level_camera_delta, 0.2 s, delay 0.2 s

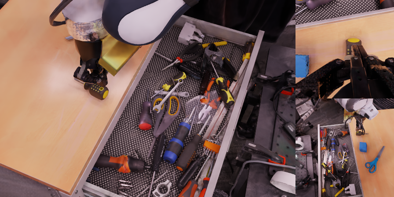R -104 644 487, 1 100 0, -53 1 -85, 0. Camera 713, 0 83 56, 100 0 0

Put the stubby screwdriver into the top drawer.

R500500500500500500540
